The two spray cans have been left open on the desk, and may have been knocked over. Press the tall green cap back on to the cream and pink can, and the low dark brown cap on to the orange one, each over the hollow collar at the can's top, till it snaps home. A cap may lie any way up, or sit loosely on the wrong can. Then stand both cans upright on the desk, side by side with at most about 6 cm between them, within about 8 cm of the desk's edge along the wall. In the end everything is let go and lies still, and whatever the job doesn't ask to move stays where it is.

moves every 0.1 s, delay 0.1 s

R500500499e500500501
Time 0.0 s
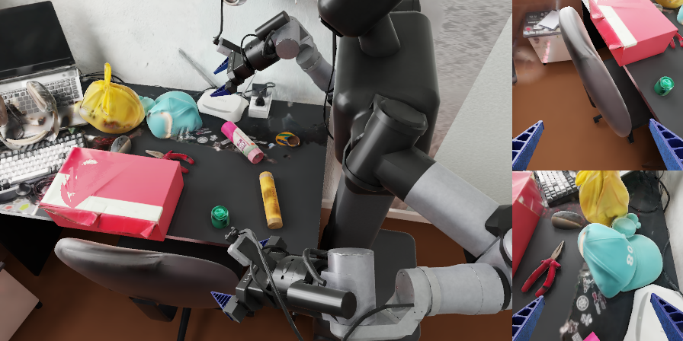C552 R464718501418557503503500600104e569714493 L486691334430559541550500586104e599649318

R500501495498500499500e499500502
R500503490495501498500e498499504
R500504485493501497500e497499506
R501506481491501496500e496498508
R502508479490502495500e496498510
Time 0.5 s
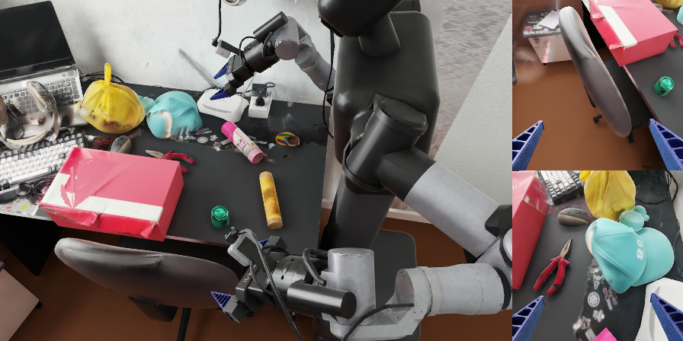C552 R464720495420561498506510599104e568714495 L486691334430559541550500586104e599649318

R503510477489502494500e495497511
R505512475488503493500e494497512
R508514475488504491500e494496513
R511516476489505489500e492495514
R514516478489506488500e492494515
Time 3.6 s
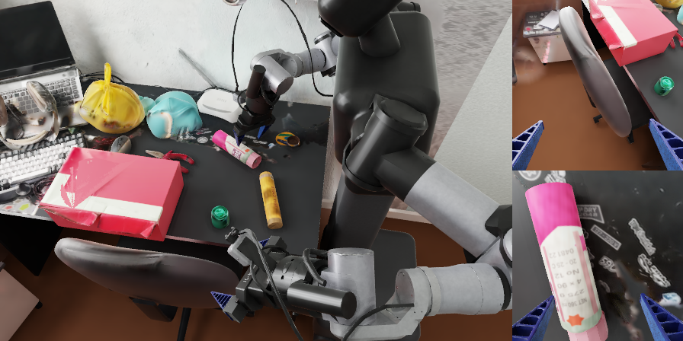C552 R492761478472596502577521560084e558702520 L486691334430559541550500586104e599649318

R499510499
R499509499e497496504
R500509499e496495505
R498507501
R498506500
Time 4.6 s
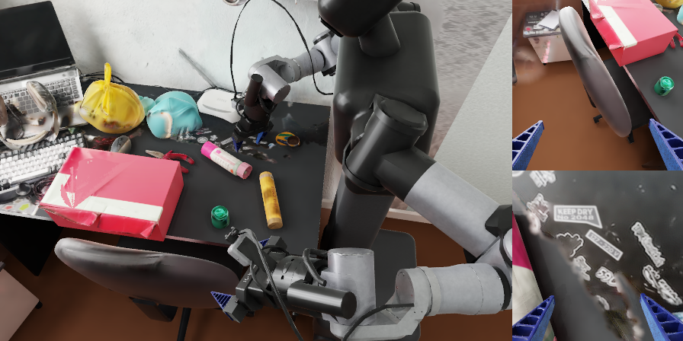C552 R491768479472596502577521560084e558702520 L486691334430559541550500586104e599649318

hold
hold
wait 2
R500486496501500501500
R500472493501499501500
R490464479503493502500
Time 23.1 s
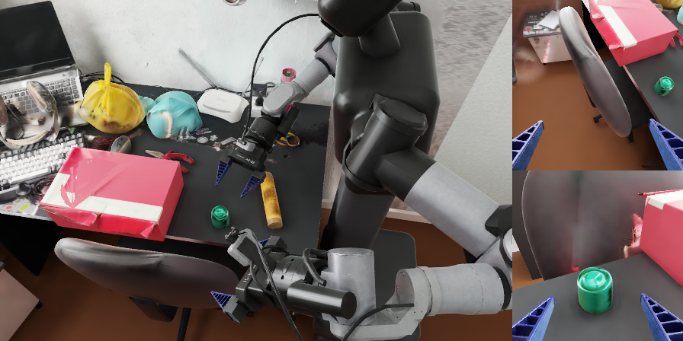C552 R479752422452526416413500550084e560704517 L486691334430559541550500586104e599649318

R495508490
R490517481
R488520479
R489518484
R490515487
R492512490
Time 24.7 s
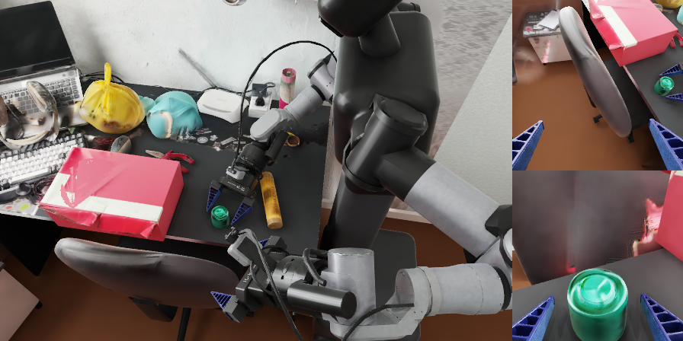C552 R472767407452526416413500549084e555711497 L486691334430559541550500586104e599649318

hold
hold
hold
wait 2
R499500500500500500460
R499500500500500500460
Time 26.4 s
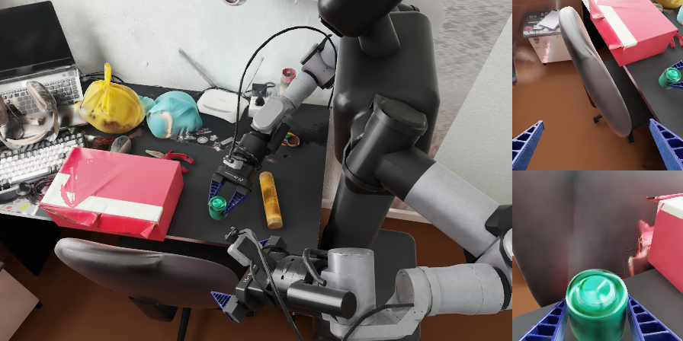C552 R471752407452525416413500550054e549705508 L486691334430559541550500586104e599649318

hold
hold
hold
hold
hold
hold
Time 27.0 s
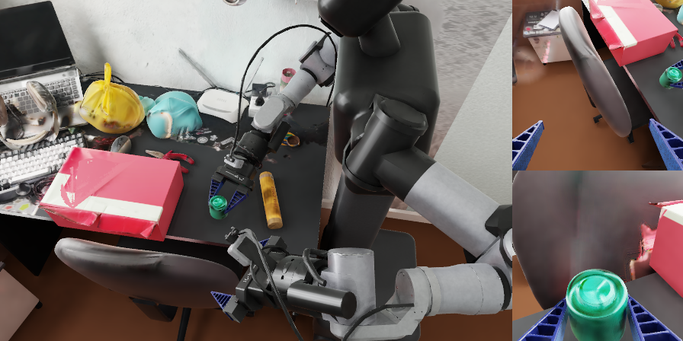C552 R471753407452525416413500549054e549704509 L486691334430559541550500586104e599649318

hold
R501500501e499499502
R504500501499501499490e503500502
R508500502497501497490e510503502
R513499504494502496490e517506503
R515497507493504496490e523507504
R518496509492505495490e529507504
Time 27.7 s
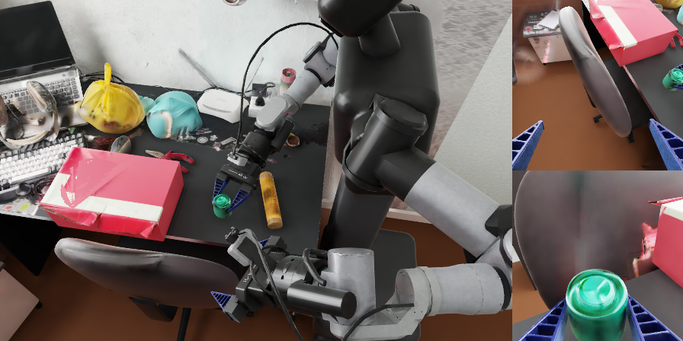C552 R476752409450522416415507552054e555706511 L486691334430559541550500586104e599649318

R519493511490506495490e533507504
R520491515489507495490e538506504
R520489519489508496490e543504503
R519487524488510497490e546502502
R519485530488512497490e549498502
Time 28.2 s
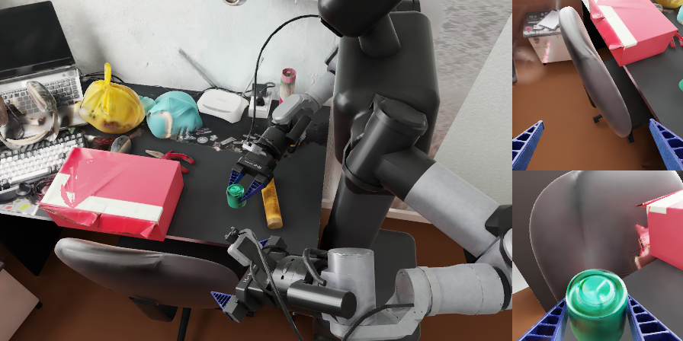C552 R484748416442512419422522559054e572708512 L486691334430559541550500586104e599649318

R518485537489514497490e552494501
R517483542490516498490e554490499
R517483548492518499490e555485497
R518483554493519499490e554480496
R519484560495520499490e553476495
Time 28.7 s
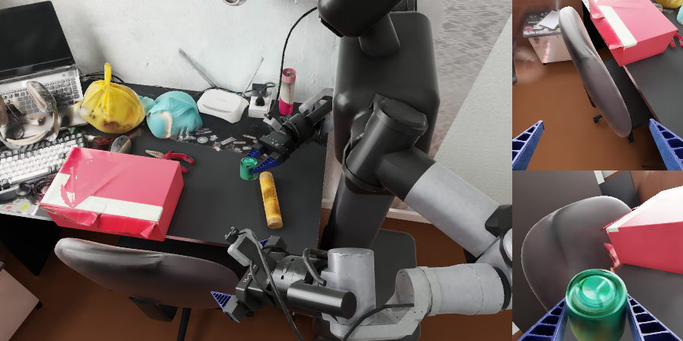C552 R494738440420500440444536575054e601702512 L486691334430559541550500586104e599649318

R521485564498521499490e551471494
R523485566500522499490e549467492
R526486567502522498490e545463491
R528486567505522497490e541459491
R531486566507521496490e537457490
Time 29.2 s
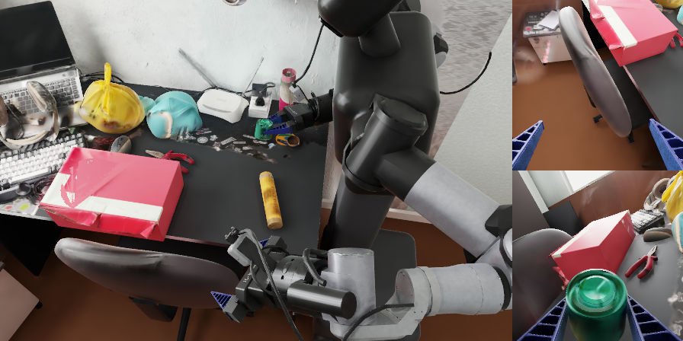C552 R505731474403503475478535591054e625685508 L486691334430559541550500586104e599649318

R533485563507520496490e532456490
R533486560508519495490e527455490
R533486555509517493490e522456490
R533486550509515493490e518456491
R532486545509514493490e513458492
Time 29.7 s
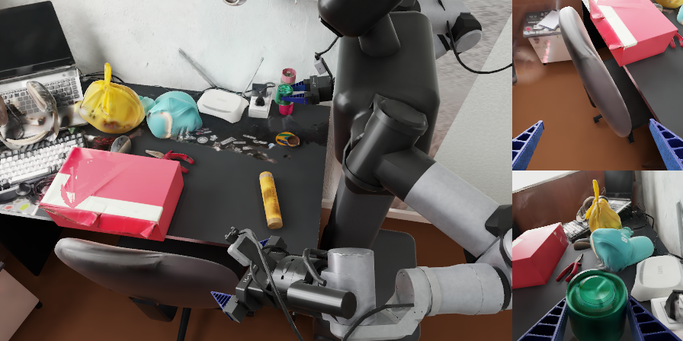C552 R520725501401513505508522597054e637666504 L486691334430559541550500586104e599649318

R529488540509512492490e509462492
R526489534508511492490e507465493
R523490528507509493490e504470494
R520491522506507494490e502474495
R516493518505506495490e501479496
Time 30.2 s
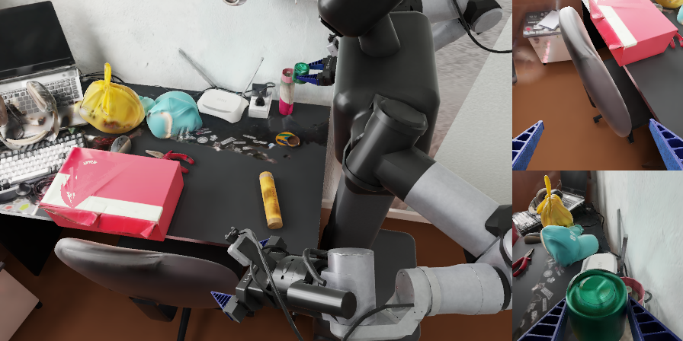C552 R534719520407523528530504595054e642648500 L486691334430559541550500586104e599649318

R511495512503504496490e500485498
R507497507502502498490e500491499
R503499504e500496500
R501500502
hold
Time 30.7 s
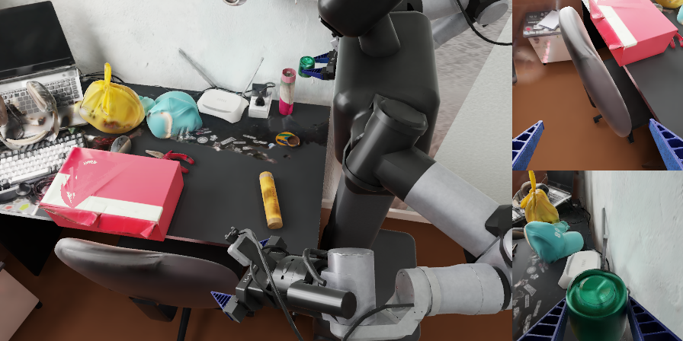C552 R537717523409525532533500594054e642643499 L486691334430559541550500586104e599649318

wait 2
R487501507
R474502513
R478498510
R480500509
R479504511
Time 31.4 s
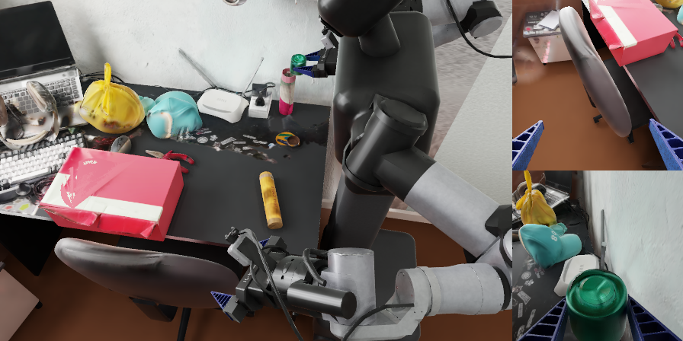C552 R529719527409526532533500594054e642652497 L486691334430559541550500586104e599649318

R483500509
R491504505
R495510503e498517492
R498512502
R500512501
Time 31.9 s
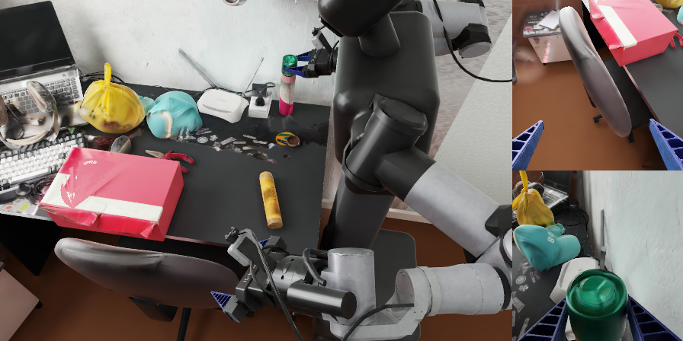C552 R524721530409525532533500594054e641662493 L486691334430559541550500586104e599649318

R500508500
R500507500
R500507500
R500508499
R500505500
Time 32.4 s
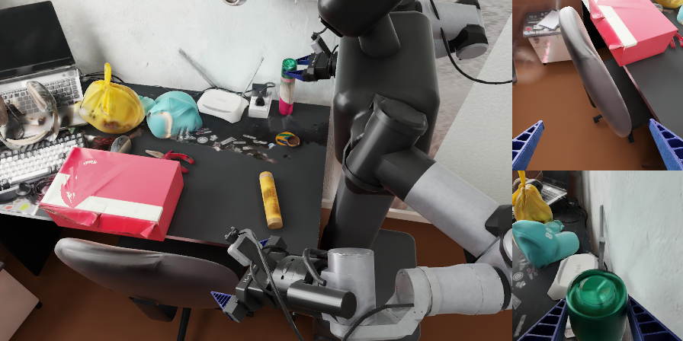C552 R524725530409525532533500594054e641665494 L486691334430559541550500586104e599649318

R500505500
R500506500
R500507500
R500506500
R501505499
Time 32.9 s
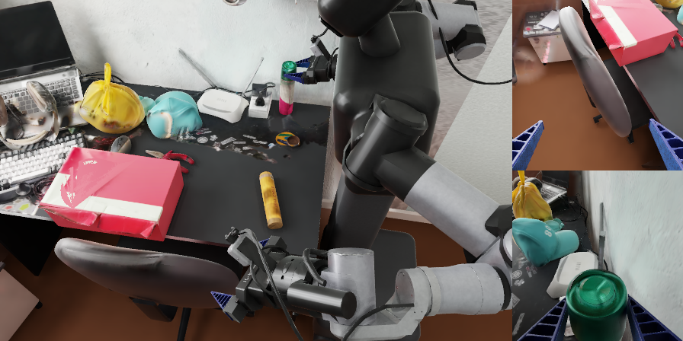C552 R523727530409525533533500594054e640666495 L486691334430559541550500586104e599649318

R501504499
R502504500
R502504500
R502504500
R502504500
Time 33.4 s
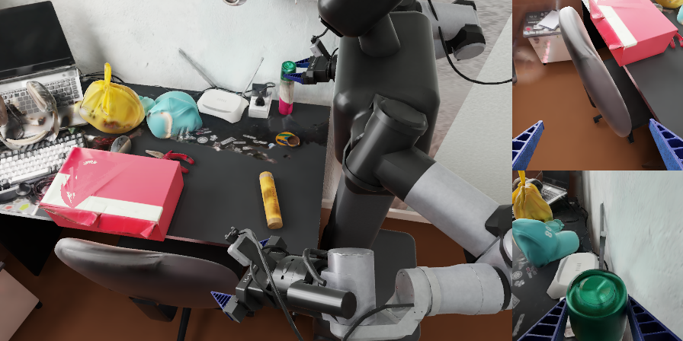C552 R523727530409525533533500594054e640666496 L486691334430559541550500586104e599649318

R502504500
R502503500
R501503499
R501504499
R502503500
R502503500
R502503500
R502503500
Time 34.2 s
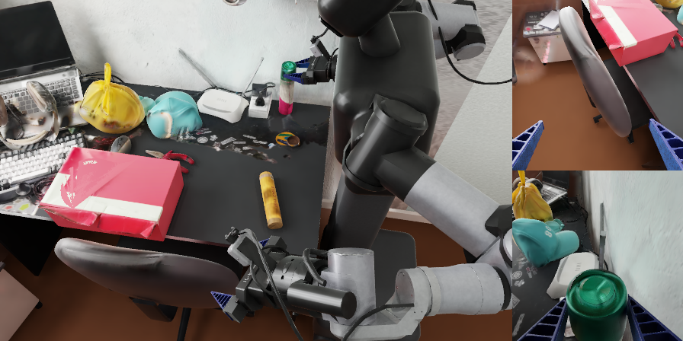C552 R523727530409525532533500594054e640667496 L486691334430559541550500586104e599649318

R502503500
R502507500
R502510500
R502512499
R501510499
R502511499
R504511498498500497490
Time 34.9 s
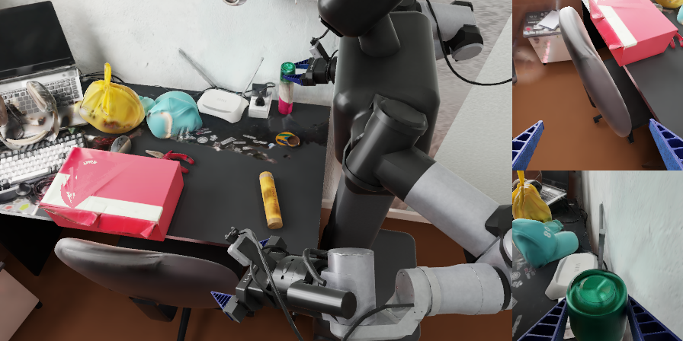C552 R522729530408523533534499594054e639668497 L486691334430559541550500586104e599649318

R505503498498500497490
R505496498498500497490
R503488498
R500481500
R498484501
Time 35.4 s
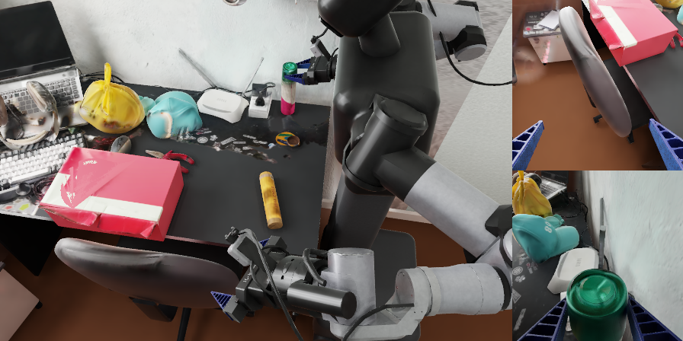C552 R524727530409527532534501594054e640666494 L486691334430559541550500586104e599649318

R498492501
R499496501
R498496501
R498496501
R498496501
R498496500
R499497500
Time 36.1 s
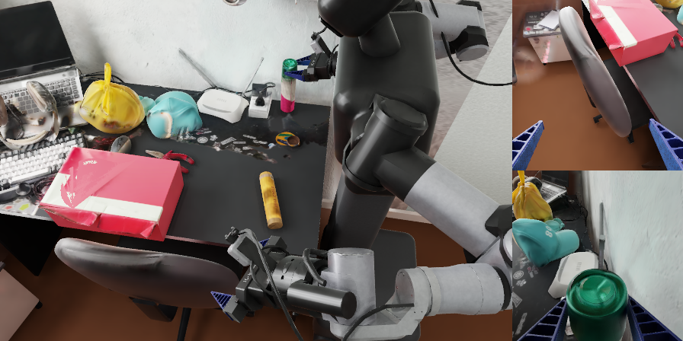C552 R524725530409527532534500594054e641664493 L486691334430559541550500586104e599649318

hold
hold
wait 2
R500504500
R500507500
R500508500
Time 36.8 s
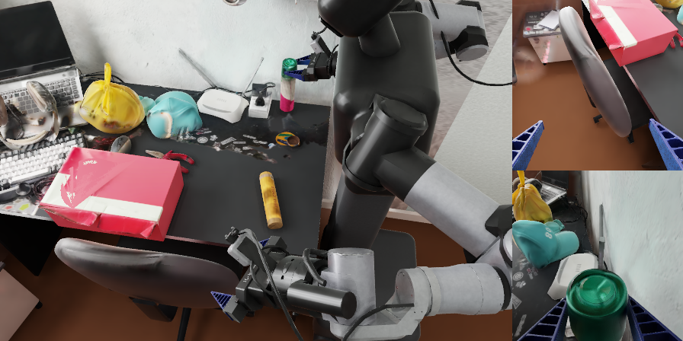C552 R524725530409526533534500594054e641665493 L486691334430559541550500586103e599649318

R500507500
R500505500
R500505499
R500506500
R500506500
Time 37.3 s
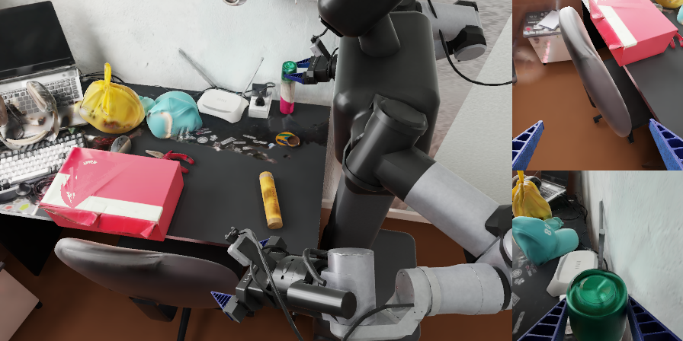C552 R524728530409526533534500594054e640666495 L486691334430559541550500586103e599649318

R500504500
hold
hold
hold
R500501499500500500527
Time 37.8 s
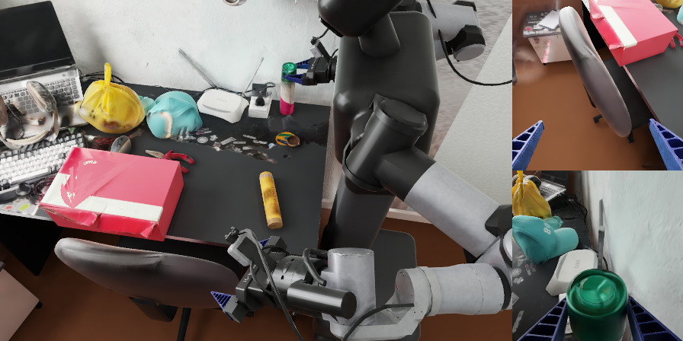C552 R524729530409526533534500594054e640667495 L486691334430559541550500586103e599649318

R500501499500500500527
R500501500500500500522
hold
hold
hold
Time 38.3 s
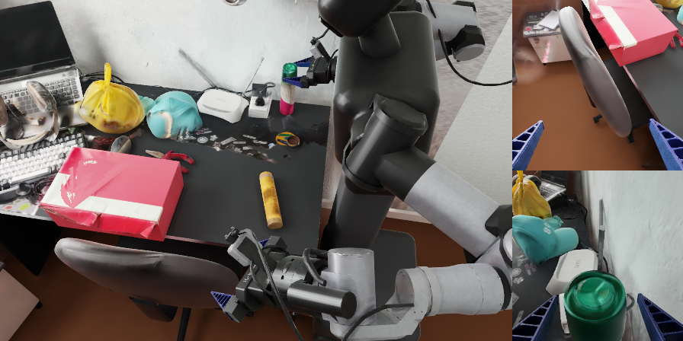C552 R524729530409526533534500594079e640665496 L486691334430559541550500586103e599649318

hold
R509497496
R519494493
R523495491
R520496492
R516497494
R513497495
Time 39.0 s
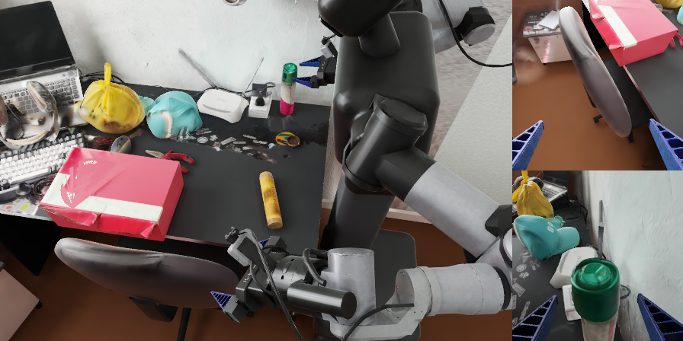C552 R533726527409525533534500594079e641656499 L486691334430559541550500586103e599649318

R508499497
R506499498
R506498498
R507499498
R506499498
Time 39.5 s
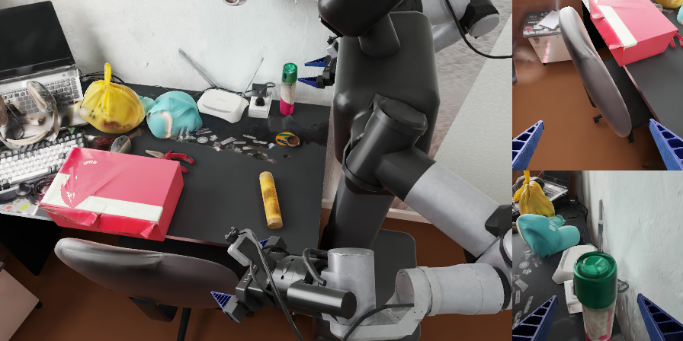C552 R536725526409525533534500594079e642651500 L486691334430559541550500586103e599649318

R506499498
R507499498
R506499498
R503500499
hold
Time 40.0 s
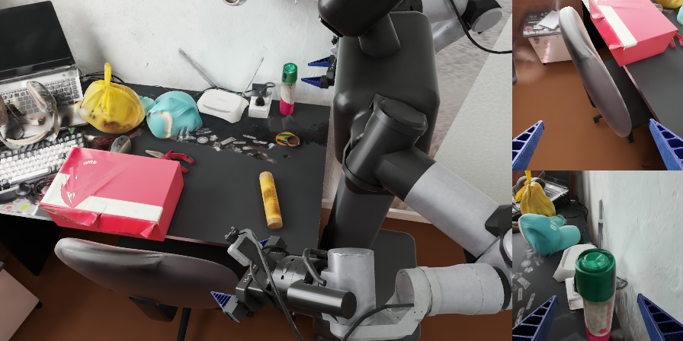C552 R538724525409526533534500594079e642649501 L486691334430559541550500586103e599649318

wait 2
L500501501e500501500
L499503503502500500500e499504499
L497505508504500500500e497509498
L495508512506501499500e494513497
L494510517508502499500e492517496
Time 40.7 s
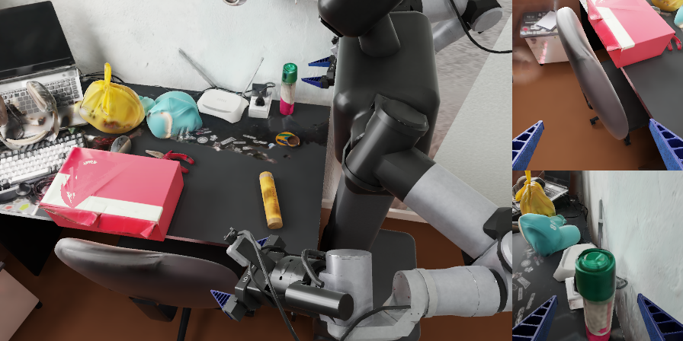C552 R538724525409526533534500594079e642649501 L486693336430557543551496586103e598651318

L493512521509502499500e490520496
L492514526511502498500e488523496
L492515532512503497500e485526496
L491516537513505497500e481529496
L490515544513507497500e478530497
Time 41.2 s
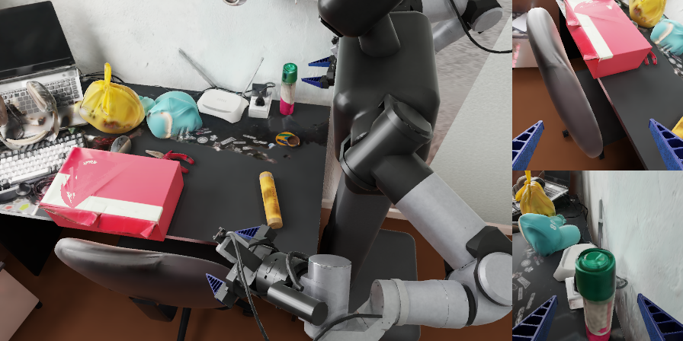C552 R538724525409526533534500594079e642649501 L481700351435549558555477580103e590664315

L491514550514508496500e474531498
L492512556514509495500e471531499
L494511560513510495500e467531501
L497509565512513495500e464529502
L501507569511514494500e460528504
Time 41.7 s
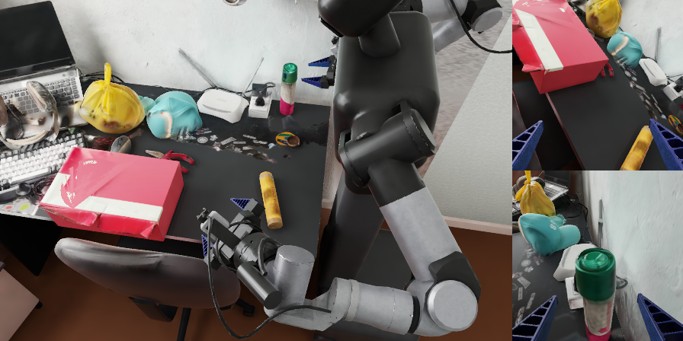C552 R538724525409526533534500594079e642649501 L478706377449539576562456565103e577678315

L506505572509516494500e457525506
L512503573507518494500e454522509
L517502572505518494500e452519511
L522502570503519494500e451515513
L528503567501520495500e450510515
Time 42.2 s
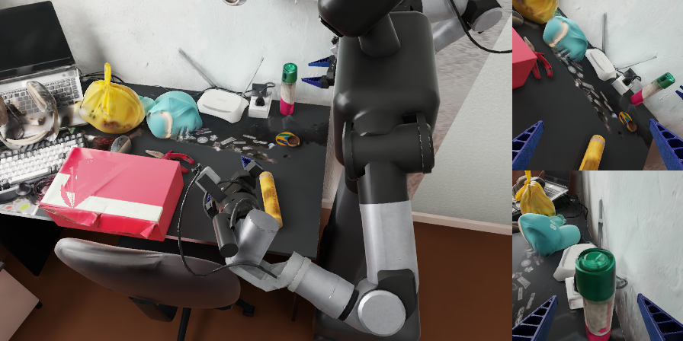C552 R538724525409526533534500594079e642649501 L484709417481532593572440535103e552689320

L533504561498521496500e450506516
L537507554496521497500e450501518
L538510547493520498500e452497519
L539515538490519499500e453492520
L539518530489518501500e455488520
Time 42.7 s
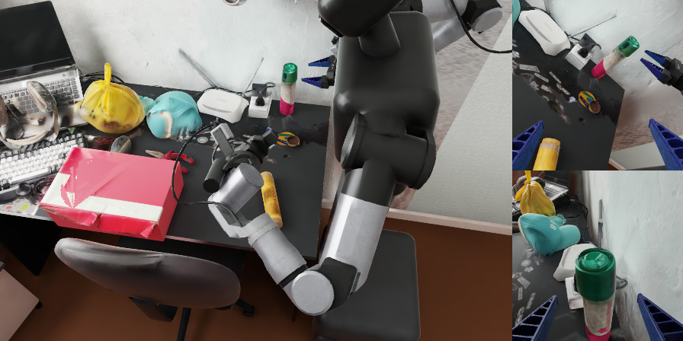C552 R538724525409526533534500594079e642649501 L502713443516541590577437514103e527690328

L537523521487517502500e458485521
L532525512485516503500e460482522
L527528504484515504500e463479522
L521529497484513506500e467477521
L515531490483511507500e470475520
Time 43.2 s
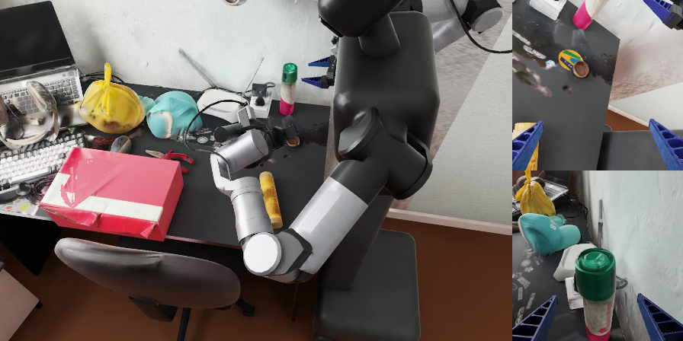C552 R538724525409526533534500594079e642649501 L517725449534561571582444509103e509682338

L508530485483510508500e473473519
L501529481484508508500e477473518
L494527478484506509500e481474516
L490524476485505509500e484474515
L487520476486504509500e486475514
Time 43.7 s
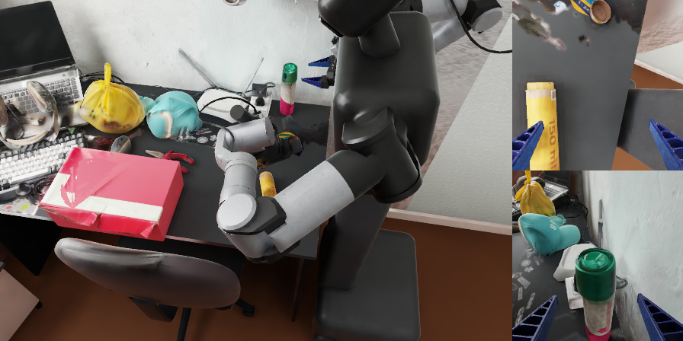C552 R538724525409526533534500594079e642649501 L519740440533583545590458511103e497669346

L484518476487503509500e489477512
L483515477489503509500e491479510
L483511479490502508500e493481509
L484508482492501506500e495484507
L486506485494500505500e496487505
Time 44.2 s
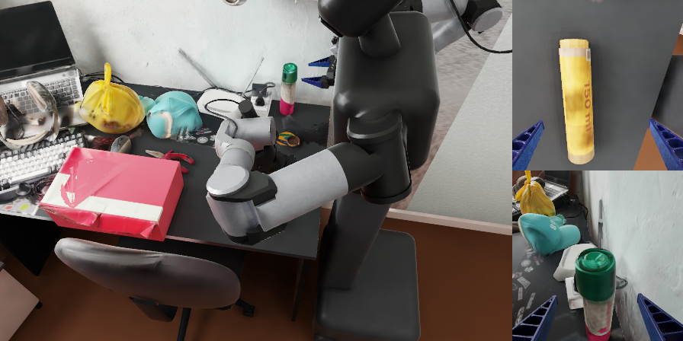C552 R538724525409526533534500594079e642649501 L510748428522595524596475513103e492659352

L489504489495500504500e498491504
L494502494497500503500e498495503
L497501498e499498501
hold
hold
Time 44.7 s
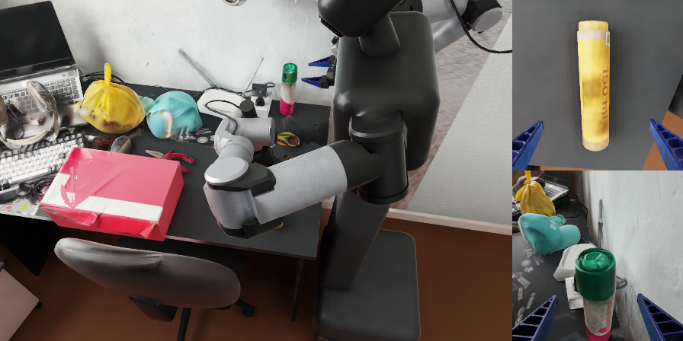C552 R538724525409526533534500594079e642649501 L508749425518596520597479515103e491656353

hold
hold
L501506501500500500467
L501512503501500500467
L503515503500500499479
L503515502500500500495
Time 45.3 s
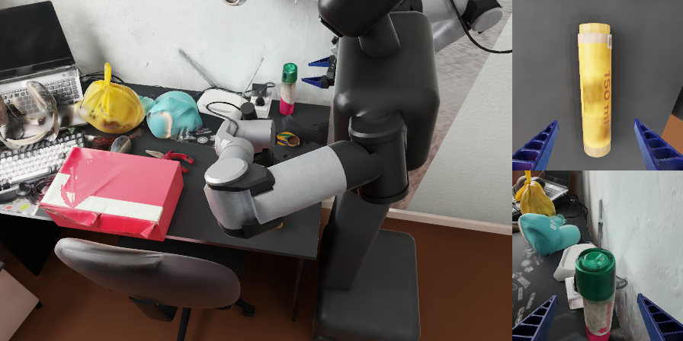C552 R538724525409526533534500594079e642649501 L508752426518596521597479515071e491658354

L503513503
L504513502
L503514502
L503514501
L503513502
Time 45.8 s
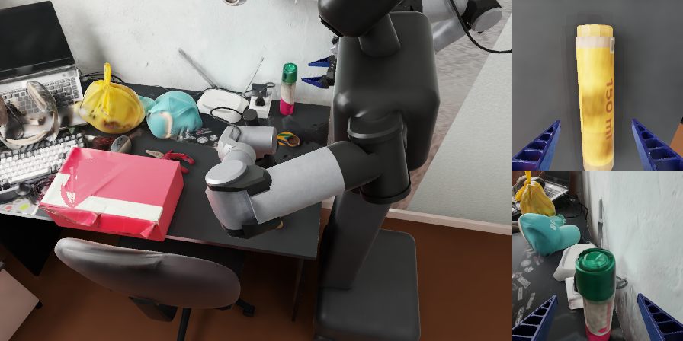C552 R538724525409526533534500594079e642649501 L509758427517596521597480514070e491662356

L503512502
L503511501
L503509501
L502508501
L502508501
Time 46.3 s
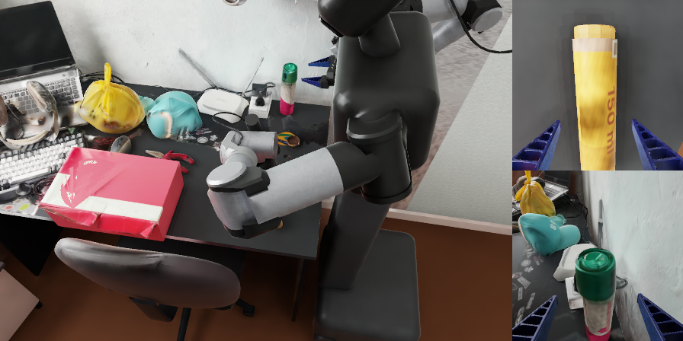C552 R538724525409526533534500594079e642649501 L509763428517596521597480514070e492665358

L502506500
L502505500
L501506501
L502506501
L502505500
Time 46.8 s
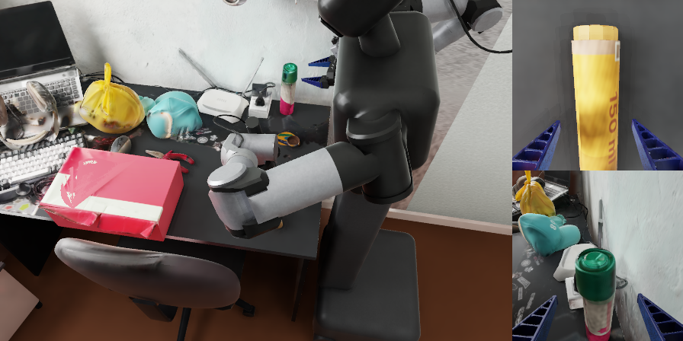C552 R538724525409526533534500594079e642649501 L510766429517596521597480515070e492667359

L502505500
L501505500
L502505500
L502504500
L502504500
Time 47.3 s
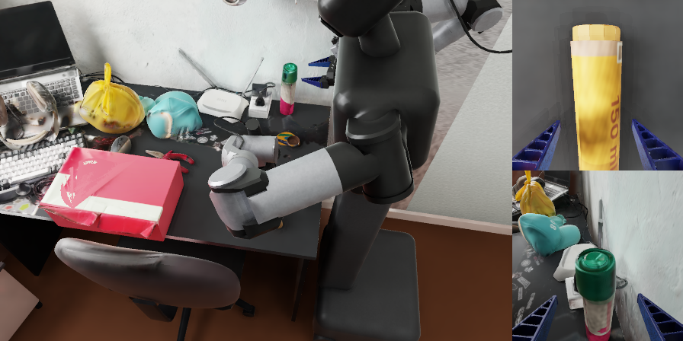C552 R538724525409526533534500594079e642649501 L510768429517596521597480514070e492668360

L501504501
L501504501
L502504500
L502505500
L502505500
